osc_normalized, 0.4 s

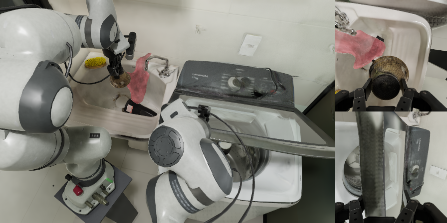R 285 -14 667, 65 0 -76, 73 29 62, 69. L 378 453 562, 0 0 -100, -87 -50 0, 59. Camera -61 -96 1282, 45 29 -84, 55 -84 0

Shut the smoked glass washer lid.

[-0.180, -0.106, -0.269, -0.100, -0.132, -0.118, -0.61, 0.079, -0.343, -0.022, 0.000, 0.000, 0.000, 0.58]
